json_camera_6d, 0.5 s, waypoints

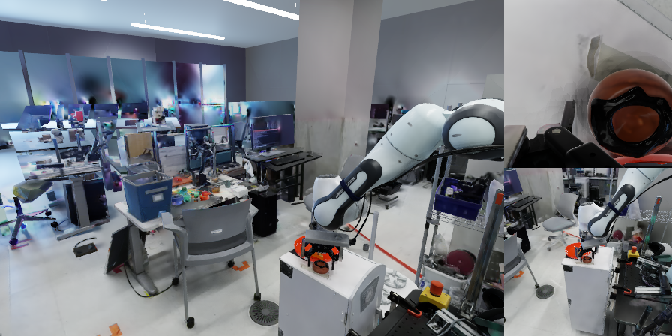R 249 358 999, 0 96 27, -97 -6 22, 79. Camera 626, 0 -96 -27
{"arm": {"position": [0.249, 0.358, 0.999], "rotation": [-0.224, 0.262, -0.939, -0.975, -0.062, 0.215], "gripper": 0.079}}

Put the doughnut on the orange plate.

{"arm": {"position": [0.249, 0.358, 0.999], "rotation": [-0.224, 0.262, -0.939, -0.975, -0.062, 0.215], "gripper": 0.026}}
